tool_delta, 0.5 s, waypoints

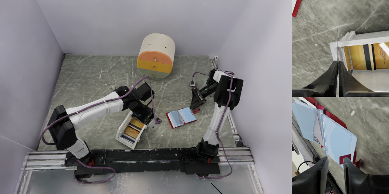R 324 900 474, -74 61 -29, 57 79 22, 23. L 34 782 343, 49 86 -12, -62 25 -74, 1. Camera 938, 4 86 51, 100 -4 0

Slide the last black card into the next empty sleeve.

R500500500500500500501 L536421528521510534499
